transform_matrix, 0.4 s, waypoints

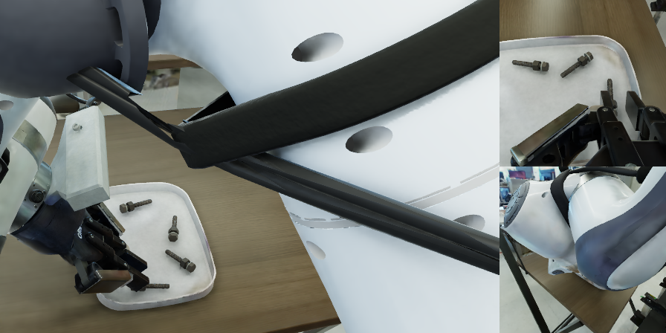R 484 152 36, 1 -71 -70, -100 -3 1, 22. Camera -97 213 690, 74 -22 -63, -17 -98 15
matrix: 0.033 -0.999 0.013 0.484 -0.703 -0.032 -0.710 0.152 0.710 0.014 -0.704 0.036; gripper: 0.022

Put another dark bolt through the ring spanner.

matrix: 0.019 -1.000 0.010 0.487 -0.702 -0.020 -0.711 0.145 0.712 0.006 -0.703 0.022
